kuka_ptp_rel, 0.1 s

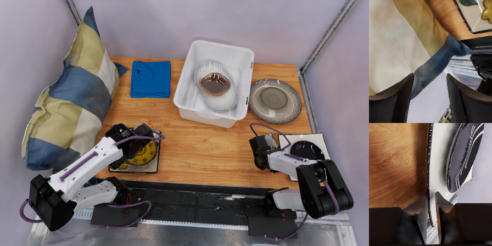R joints 18 79 20 -22 51 -4, 178 -394 22, 33 -72 -61, 13 -61 78, 13. L joints -37 61 50 -89 -40 -1, 124 349 169, 27 59 -76, -55 -56 -63, 50. Camera -142 33 959, 47 2 -88, 6 -100 1

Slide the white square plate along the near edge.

R: PTP_REL {A1 -0.04, A2 -0.15, A3 -0.01, A4 -0.16, A5 -0.13, A6 -0.01}
R: GRIP(0.0)
L: GRIP(50.3)
